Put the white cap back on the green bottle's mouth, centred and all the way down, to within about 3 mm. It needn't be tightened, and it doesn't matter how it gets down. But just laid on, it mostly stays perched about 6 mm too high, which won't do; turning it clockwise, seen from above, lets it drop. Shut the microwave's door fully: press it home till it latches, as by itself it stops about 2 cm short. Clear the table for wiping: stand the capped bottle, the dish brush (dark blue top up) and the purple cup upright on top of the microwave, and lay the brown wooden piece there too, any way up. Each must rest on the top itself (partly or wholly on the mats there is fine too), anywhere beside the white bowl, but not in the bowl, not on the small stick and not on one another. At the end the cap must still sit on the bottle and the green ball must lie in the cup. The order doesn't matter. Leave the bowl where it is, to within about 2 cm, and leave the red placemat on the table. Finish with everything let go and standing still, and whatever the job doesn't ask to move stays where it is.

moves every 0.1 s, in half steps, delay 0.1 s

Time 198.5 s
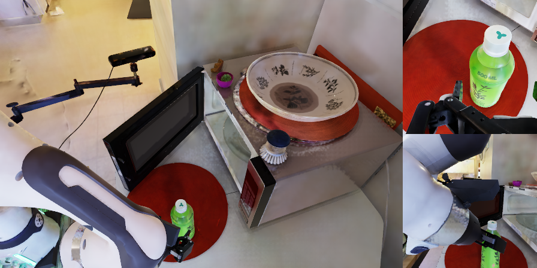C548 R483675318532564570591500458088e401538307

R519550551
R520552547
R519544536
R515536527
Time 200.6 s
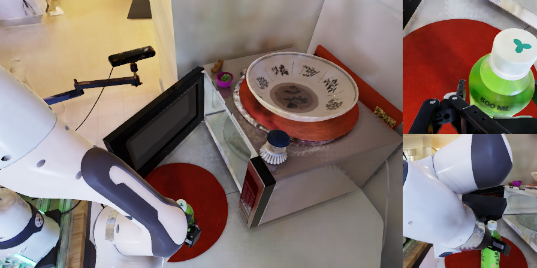C548 R488686329531565570591500459074e412542308

R499498502500500500460
R498500501500500500460
R498500501500500500460
hold
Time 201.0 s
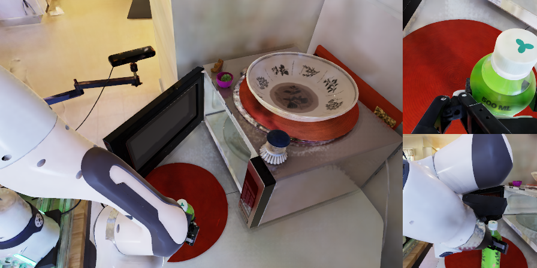C548 R488686329531564570591500459065e411542308

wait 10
R498474501
R499446504
R507400527
R515356550
R520326578
R520314595498496501490
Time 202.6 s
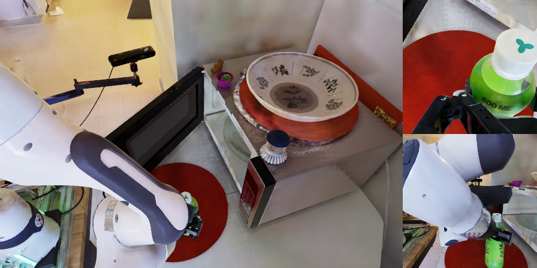C548 R492676333532563571591500459065e405539310

R520322603
R520336603493498502490
R522350601493498502490
R530356602493498502490
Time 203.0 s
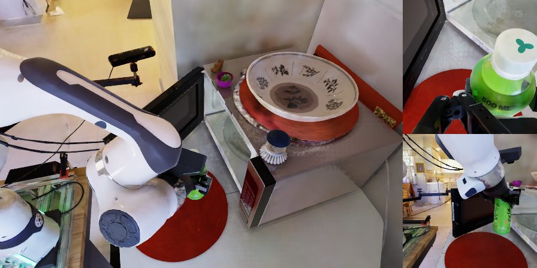C548 R496650351530562572592500461065e387534315

R541360602493500502490
R548360606493500502490
R551364611493500502490
R552364614494500500490
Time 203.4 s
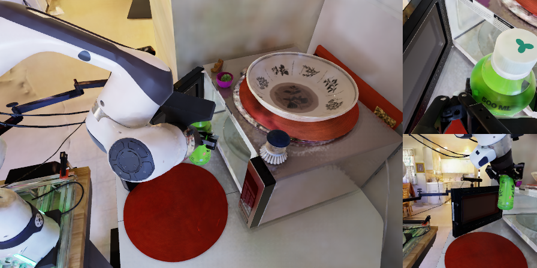C548 R501630369529562573593501463065e378533317

R553368618494500500490
R554370620494502500490
R557376625
R562384631496502501490
